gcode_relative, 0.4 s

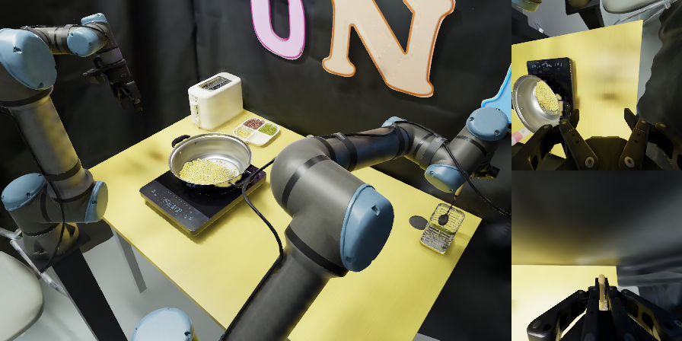R 860 -577 215, 56 2 -83, 3 -100 0, 11. L 437 437 225, 1 -26 -96, 0 96 -26, 87. Camera -120 -666 912, 56 52 -65, 67 -75 -2

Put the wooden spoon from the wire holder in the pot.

T1 G91 G1 X2.8 Y0.2 Z21.6 A0.0 B0.0 C0.0 S0.2
T2 G91 G1 X0.0 Y0.0 Z0.0 A0.0 B0.0 C0.0 S87.2
